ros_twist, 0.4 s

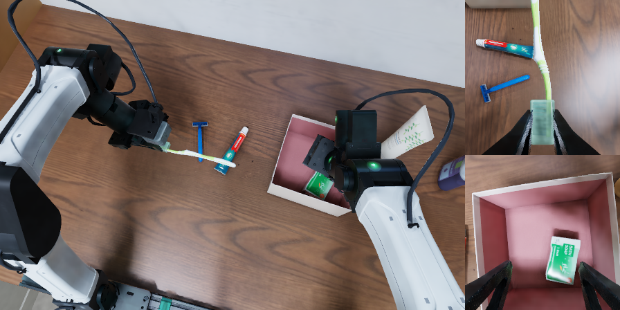R 402 -161 137, 45 2 -89, -20 -97 -12, 66. L 338 209 152, -5 -57 -82, -100 8 0, 20. Camera 141 -9 760, 33 8 -94, 24 -97 0

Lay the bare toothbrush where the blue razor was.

right_twist: {linear: {x: -0.069, y: 0.212, z: 0.040}, angular: {x: 0.09, y: -0.15, z: 1.51}}
right_gripper: {position: 0.046}
left_twist: {linear: {x: 0.000, y: -0.001, z: 0.000}, angular: {x: 0.00, y: 0.00, z: 0.00}}
left_gripper: {position: 0.014}
